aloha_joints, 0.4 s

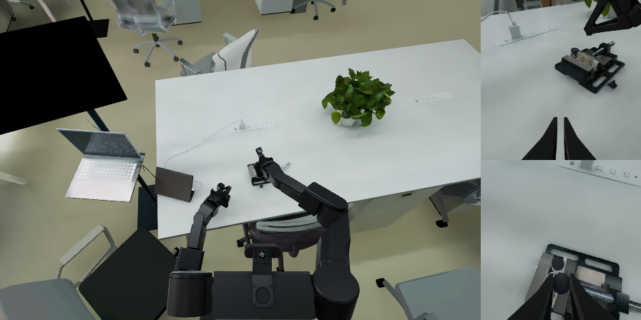R joints -61 17 78 -67 -64 -21 36, 637 -29 114, 66 31 -69, 46 -88 5, 17. L joints 13 -13 -9 86 18 -25 -25, 516 122 78, 80 -52 -30, -55 -84 0, 6. Camera -82 46 1257, 55 1 -84, 0 -100 -1
[0.219, -0.221, -0.164, 1.499, 0.307, -0.431, -0.431, 0.06, -1.072, 0.288, 1.355, -1.164, -1.111, -0.373, 0.631, 0.17]

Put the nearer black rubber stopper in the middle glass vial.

[0.219, -0.221, -0.164, 1.499, 0.307, -0.431, -0.431, 0.07, -1.026, 0.266, 1.337, -1.118, -1.128, -0.366, 0.568, 0.12]
